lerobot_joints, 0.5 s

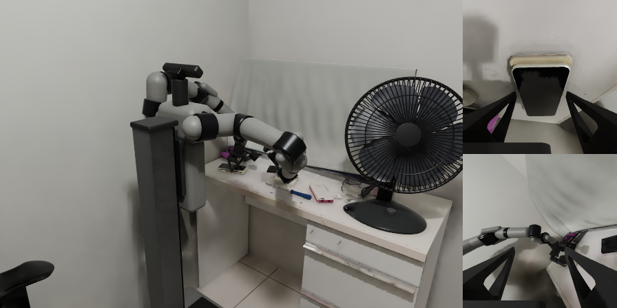R joints 6 92 -28 -133 108 -17 -56, 391 -136 219, 49 81 33, 68 -12 -72, 89. L joints -79 3 -110 -53 54 48 -39, 462 140 25, -8 19 -98, -94 -35 1, 89. Camera -835 -954 715, 71 61 -34, 65 -76 0
{"right_j1.pos": 5.5, "right_j2.pos": 92.1, "right_j3.pos": -27.9, "right_j4.pos": -133.3, "right_j5.pos": 107.9, "right_j6.pos": -17.5, "right_j7.pos": -56.3, "right_grip.pos": 98, "left_j1.pos": -79.1, "left_j2.pos": 3.1, "left_j3.pos": -109.9, "left_j4.pos": -52.7, "left_j5.pos": 54.4, "left_j6.pos": 48.0, "left_j7.pos": -39.5, "left_grip.pos": 98}

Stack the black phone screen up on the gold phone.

{"right_j1.pos": 5.5, "right_j2.pos": 92.1, "right_j3.pos": -27.9, "right_j4.pos": -133.3, "right_j5.pos": 107.9, "right_j6.pos": -17.5, "right_j7.pos": -56.3, "right_grip.pos": 100, "left_j1.pos": -95.9, "left_j2.pos": 12.6, "left_j3.pos": -111.7, "left_j4.pos": -70.5, "left_j5.pos": 60.0, "left_j6.pos": 50.7, "left_j7.pos": -41.4, "left_grip.pos": 100}
